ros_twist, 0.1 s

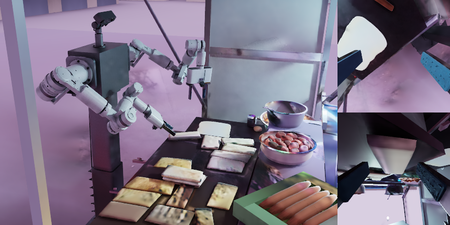R 358 108 49, 65 36 -67, -49 87 0, 75. L 409 424 158, -7 0 -100, -65 -75 5, 94. Camera 990 -1678 847, -32 88 -34, 94 34 0

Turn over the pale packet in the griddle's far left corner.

right_twist: {linear: {x: -0.026, y: -0.013, z: 0.047}, angular: {x: 0.00, y: 0.00, z: 0.00}}
right_gripper: {position: 0.074}
left_twist: {linear: {x: 0.000, y: 0.000, z: 0.000}, angular: {x: 0.00, y: 0.00, z: 0.00}}
left_gripper: {position: 0.094}
